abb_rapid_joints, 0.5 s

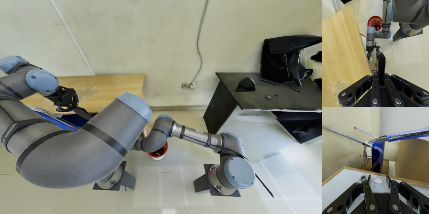R joints -16 -176 -43 24 85 -95, 437 578 -221, 36 90 -25, -2 27 96, 52. L joints -23 -61 -113 -94 80 168, 280 550 118, 17 -3 -99, -97 19 -17, 9. Camera -111 -2 548, 70 5 -72, 4 -100 -3
T_ROB_R: MoveAbsJ [-16.2,-176.0,-42.7,24.3,84.6,-95.5], vmax, fine, tool0;
T_ROB_R: g_MoveTo 52.2;
T_ROB_L: MoveAbsJ [-23.1,-61.5,-112.5,-94.0,80.3,167.6], vmax, fine, tool0;
T_ROB_L: g_MoveTo 8.8;

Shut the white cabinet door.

T_ROB_R: MoveAbsJ [-16.2,-176.7,-41.3,23.5,84.1,-95.4], vmax, fine, tool0;
T_ROB_R: g_MoveTo 11.2;
T_ROB_L: g_MoveTo 0.3;
